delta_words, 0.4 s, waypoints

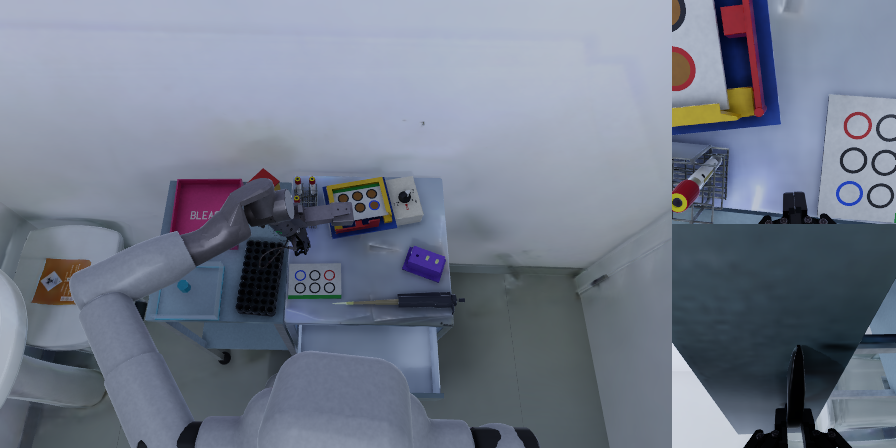R 73 1226 48, -56 2 83, 0 100 -2, 11. L -71 1073 418, 23 97 5, 11 2 -99, 0. Camera 1134, 0 92 40, 100 0 0

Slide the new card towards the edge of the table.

R right 0 tipright 1 close 11 L right 14 down 20 near 12 tipnear 2 cw 5 tipleft 4
